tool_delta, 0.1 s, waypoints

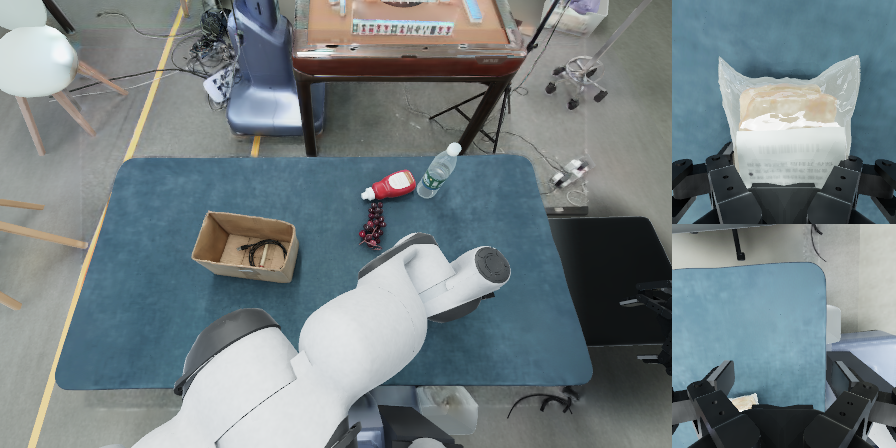R 551 574 32, 0 100 -3, -6 -3 -100, 85. L 285 848 142, 0 100 1, 17 1 -99, 64. Camera 874, 1 92 39, 100 -1 0

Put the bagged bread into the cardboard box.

R500500500 L498502500500500500501
